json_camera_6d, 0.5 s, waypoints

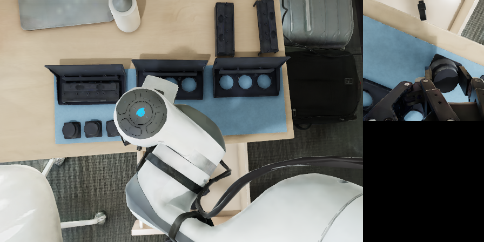R -71 20 740, -5 9 99, -89 44 -8, 40. Camera 793, 4 -7 -100
{"arm": {"position": [-0.071, 0.020, 0.740], "rotation": [0.447, 0.893, -0.058, -0.893, 0.442, -0.082], "gripper": 0.040}}

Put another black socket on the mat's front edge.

{"arm": {"position": [-0.077, 0.016, 0.767], "rotation": [0.445, 0.894, -0.060, -0.895, 0.440, -0.074], "gripper": 0.000}}
